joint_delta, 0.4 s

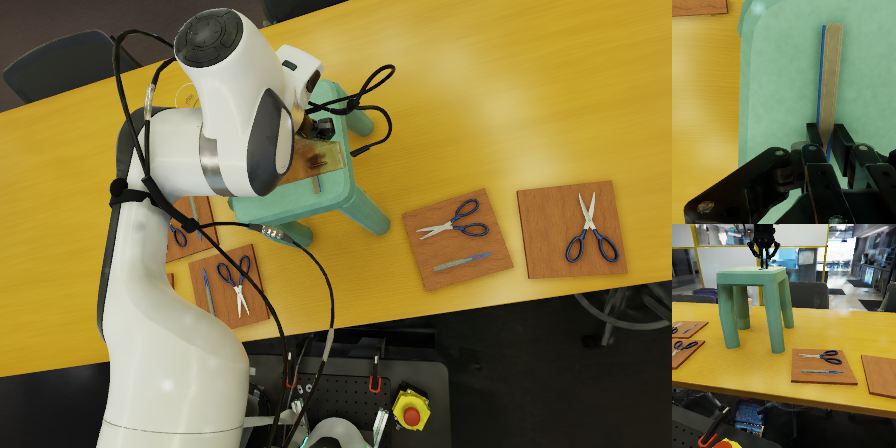R joints 4 18 -5 -86 2 104 -16, 657 2 341, -1 2 -100, -24 97 2, 11. Camera 452 -196 965, 11 22 -97, 3 -98 -22

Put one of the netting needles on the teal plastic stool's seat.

R502496498494491508522489
